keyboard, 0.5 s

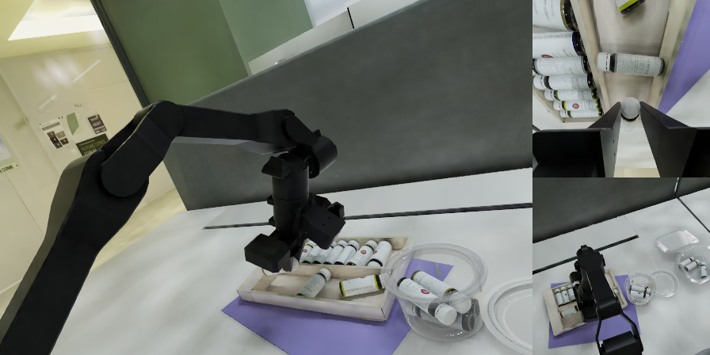R -66 294 530, -30 93 22, -61 0 -79, 20. Camera 359, -10 25 96, 93 37 0

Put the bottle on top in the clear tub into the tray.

> f29 w1 x1
